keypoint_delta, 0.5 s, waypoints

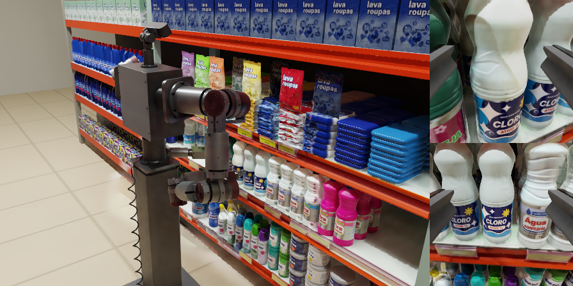R 107 701 1575, 75 14 65, 65 1 -76, 76. L 78 718 1822, 98 8 19, 19 -1 -98, 73. Camera 892, 0 34 94, 100 0 0

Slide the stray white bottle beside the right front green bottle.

R500502498497499504503500497 L478471496501502495499502503
